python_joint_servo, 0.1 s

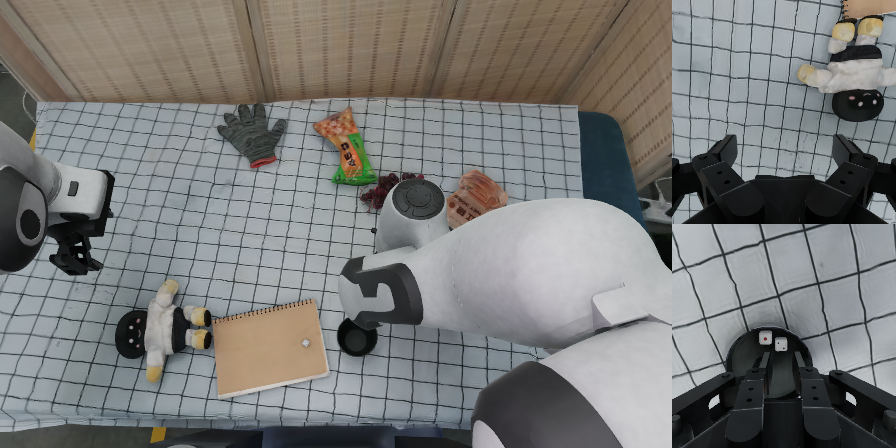R joints 19 14 -1 -150 2 164 82, 403 -119 30, -1 0 -100, -94 34 1, 20. L joints -3 -15 23 -151 8 137 55, 390 385 193, 0 0 -100, -100 -5 0, 85. Camera 154 -18 874, 38 1 -93, 4 -100 0
right.servo_j([0.339, 0.249, -0.018, -2.625, 0.032, 2.859, 1.427])
right.gripper.move(0.020)
left.servo_j([-0.049, -0.258, 0.394, -2.638, 0.142, 2.388, 0.963])
left.gripper.move(0.085)

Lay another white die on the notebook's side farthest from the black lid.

right.servo_j([0.334, 0.247, -0.018, -2.638, 0.033, 2.880, 1.420])
right.gripper.move(0.019)
